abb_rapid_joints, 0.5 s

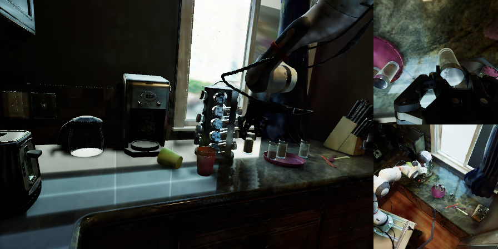R joints -11 20 -5 -116 2 147 6, 618 -184 135, 16 -6 -99, 40 92 1, 43. Camera 80 583 349, 77 -60 -19, -60 -80 7
MoveAbsJ [-11.3,20.2,-5.3,-115.6,2.0,146.8,5.9], vmax, fine, tool0;
g_MoveTo 43.4;

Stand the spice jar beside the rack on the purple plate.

MoveAbsJ [-11.2,19.9,-5.5,-116.2,1.3,147.0,6.1], vmax, fine, tool0;
g_MoveTo 3.6;
